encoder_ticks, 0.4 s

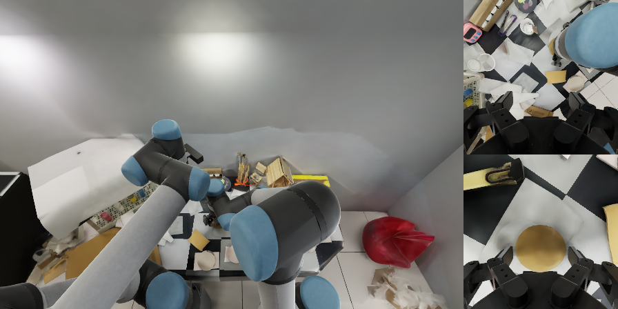R joints -151 -72 127 -145 -90 177, 337 105 12, 0 0 -100, -53 85 0, 85. L joints -205 -116 117 -90 -91 18, 327 219 301, -3 0 -100, -68 -73 3, 85. Camera -102 21 962, 68 2 -74, 2 -100 -1
325,1231,3494,394,1021,4057,85,-284,733,3380,1026,1012,2252,85

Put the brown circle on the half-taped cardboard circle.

325,1231,3497,393,1021,4057,64,-284,733,3380,1026,1012,2252,85
